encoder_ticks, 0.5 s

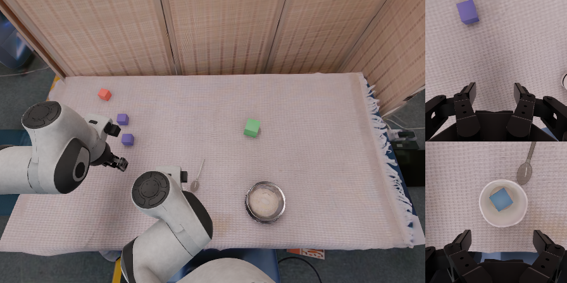R joints -12 0 54 -149 0 150 -4, 335 48 120, 2 2 -100, 1 -100 -2, 85. L joints -16 -3 16 -145 0 143 -29, 459 251 151, 1 -1 -100, -25 -97 1, 54. Camera 245 -70 858, 39 1 -92, 3 -100 0
1907,2043,2664,357,2053,3757,2001,85,1870,2018,2233,400,2045,3674,1713,54

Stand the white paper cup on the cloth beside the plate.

1906,2061,2668,370,2027,3729,2020,85,1875,2030,2233,417,2058,3662,1709,54
